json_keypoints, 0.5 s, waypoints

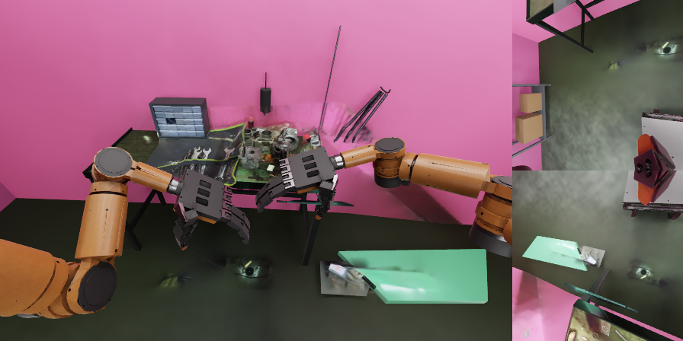R 578 -145 201, -7 -20 -98, -55 -81 20, 150, tips -95 -45 167, -184 -207 115, -160 -230 112, -37 -90 43, -18 -109 36. L 483 168 182, -16 44 -88, 64 -64 -43, 151, tips -95 46 167, -183 207 115, -159 231 111, -36 90 44, -18 109 35. Base. Camera 92 1 756, 77 0 -64, 0 -100 -1
{"right": {"points": [586.4, -120.9, 318.4, 625.1, -76.0, 183.9, 531.2, -213.4, 218.4], "thumb": [-94.5, -45.1, 167.4], "index": [-184.1, -206.8, 115.0], "middle": [-159.6, -230.2, 112.2], "ring": [-37.1, -90.4, 43.2], "little": [-18.5, -109.0, 36.1]}, "left": {"points": [501.9, 115.7, 288.1, 537.4, 113.8, 145.1, 428.4, 223.0, 218.8], "thumb": [-94.8, 45.5, 167.1], "index": [-183.0, 207.4, 115.4], "middle": [-159.2, 231.4, 111.3], "ring": [-36.4, 90.2, 43.5], "little": [-18.2, 109.1, 35.4]}, "base": [0.0, 0.0, 0.000]}

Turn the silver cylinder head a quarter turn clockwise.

{"right": {"points": [586.4, -121.0, 318.5, 625.3, -76.2, 184.0, 531.2, -213.6, 218.5], "thumb": [-94.0, -45.6, 167.1], "index": [-184.2, -206.9, 114.9], "middle": [-160.1, -230.6, 111.7]}, "left": {"thumb": [-94.3, 46.0, 166.9], "ring": [-36.4, 90.2, 43.4]}, "base": [25.0, -2.6, 0.015]}
